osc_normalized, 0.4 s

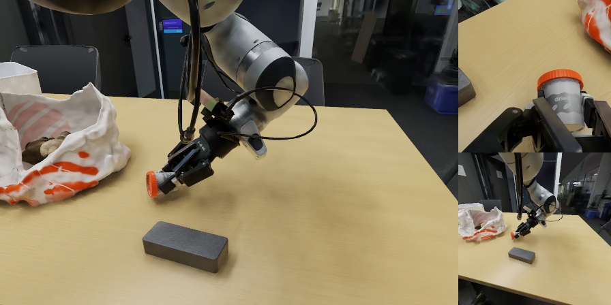R 498 93 36, -75 43 -51, 49 87 0, 41. Camera 172 -317 352, 71 54 -45, 60 -80 -2

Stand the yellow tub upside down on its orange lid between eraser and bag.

[-0.079, 0.029, 0.036, 0.104, -0.366, 0.233, 0.99]
